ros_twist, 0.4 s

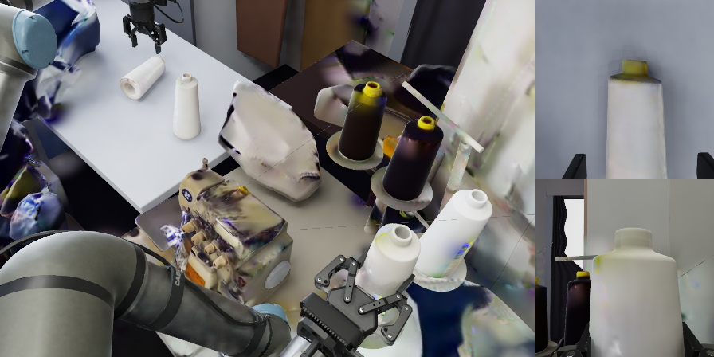R 469 -623 419, 98 0 20, 0 -100 1, 66. L 793 483 135, -6 -3 -100, 36 -93 1, 87. Camera 49 -720 1014, 51 43 -74, 69 -73 5

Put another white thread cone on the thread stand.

right_twist: {linear: {x: 0.001, y: -0.001, z: -0.064}, angular: {x: -0.01, y: 0.01, z: 0.00}}
right_gripper: {position: 0.087}
left_twist: {linear: {x: -0.012, y: -0.004, z: -0.188}, angular: {x: 0.00, y: 0.00, z: 0.00}}
left_gripper: {position: 0.088}
